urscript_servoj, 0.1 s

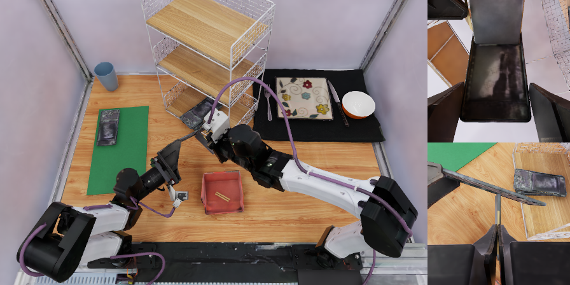R joints 53 82 56 6 7 -4, 288 37 214, 65 67 -35, 74 -66 12, 2. L joints -22 70 4 66 28 116, 282 138 188, 65 -76 -2, 32 29 -90, 75. Camera -162 5 971, 51 2 -86, 1 -100 -2
servoj([0.9317, 1.4365, 0.9711, 0.1066, 0.1212, -0.0747]) # right
rq_move(251) # right
servoj([-0.3778, 1.2203, 0.0638, 1.1462, 0.4817, 2.0270]) # left
rq_move(36) # left

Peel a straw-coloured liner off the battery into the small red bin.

servoj([0.9387, 1.4006, 1.0100, 0.0609, 0.1352, -0.0674]) # right
rq_move(255) # right
servoj([-0.3870, 1.2148, 0.0597, 1.1318, 0.4407, 2.0228]) # left
rq_move(154) # left
